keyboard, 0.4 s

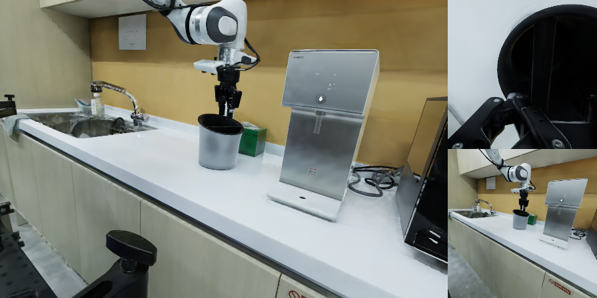R 16 98 799, 3 99 13, -52 -10 85, 51. Camera 290, 3 27 96, 100 -10 0

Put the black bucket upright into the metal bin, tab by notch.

> a1 r17 s2 x1
